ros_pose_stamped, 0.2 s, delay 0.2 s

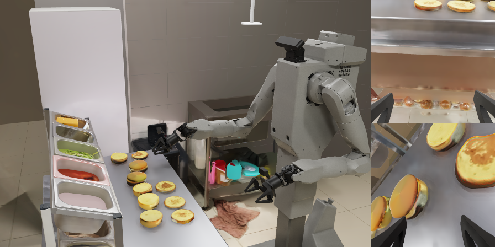R 745 -290 62, 88 1 -47, -34 -67 -66, 61. L 451 245 17, 93 -1 -35, 0 -100 2, 89. Base. Camera 1272 1472 895, -35 -87 -34, -93 37 0
right_pose: {position: {x: 0.7453, y: -0.2898, z: 0.0619}, orientation: {x: -0.784, y: 0.344, z: -0.471, w: 0.213}}
right_gripper: {position: 0.0613}
left_pose: {position: {x: 0.4508, y: 0.2452, z: 0.0167}, orientation: {x: 0.823, y: 0.006, z: 0.568, w: 0.009}}
left_gripper: {position: 0.0894}
base: {forward: 0.0000, left: 0.0000, turn_left: 0.000}

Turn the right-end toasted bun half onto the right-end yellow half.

right_pose: {position: {x: 0.7449, y: -0.3183, z: 0.0605}, orientation: {x: -0.837, y: 0.242, z: -0.470, w: 0.141}}
right_gripper: {position: 0.0713}
left_pose: {position: {x: 0.4510, y: 0.2452, z: 0.0169}, orientation: {x: 0.823, y: 0.006, z: 0.568, w: 0.009}}
left_gripper: {position: 0.0893}
